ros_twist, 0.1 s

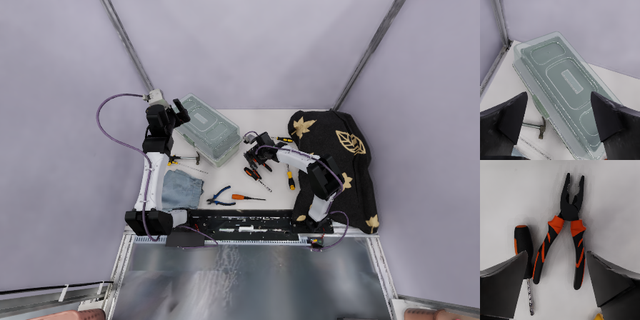R 335 -40 69, 37 42 -83, 73 -68 -2, 82. L 397 325 373, 96 12 -24, 19 -95 25, 86. Camera -177 29 982, 49 2 -87, 1 -100 -2

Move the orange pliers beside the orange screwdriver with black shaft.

right_twist: {linear: {x: -0.002, y: -0.013, z: -0.008}, angular: {x: 0.03, y: 0.01, z: -0.06}}
right_gripper: {position: 0.083}
left_twist: {linear: {x: 0.000, y: 0.000, z: 0.000}, angular: {x: 0.00, y: 0.00, z: 0.00}}
left_gripper: {position: 0.086}
